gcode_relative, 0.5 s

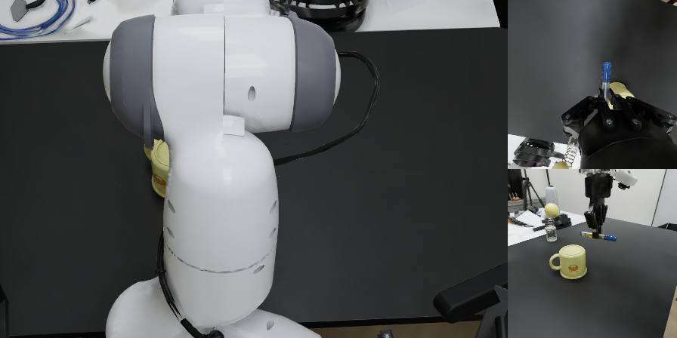R 490 6 129, -2 -2 -100, -27 96 -1, 17. Camera -409 -29 1241, 61 -2 -79, -3 -100 0

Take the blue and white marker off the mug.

G91 G1 X-43.3 Y-78.1 Z-41.4 A-0.2 B-0.1 C27.9 S0.0
